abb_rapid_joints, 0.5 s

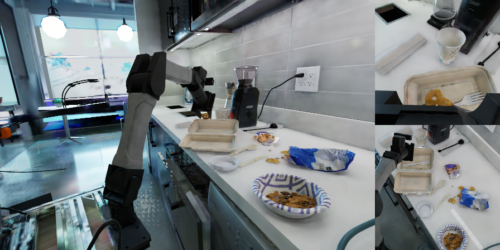R joints 24 116 106 -28 -2 -2, 501 229 102, 69 36 -63, 46 -89 0, 51. Camera -103 -444 283, 58 78 -23, 80 -60 -4
MoveAbsJ [24.1,116.0,105.5,-28.3,-2.3,-2.3], vmax, fine, tool0;
g_MoveTo 50.9;

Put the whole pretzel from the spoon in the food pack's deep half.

MoveAbsJ [25.1,122.1,106.7,-28.4,-1.8,-2.3], vmax, fine, tool0;
g_MoveTo 48.6;
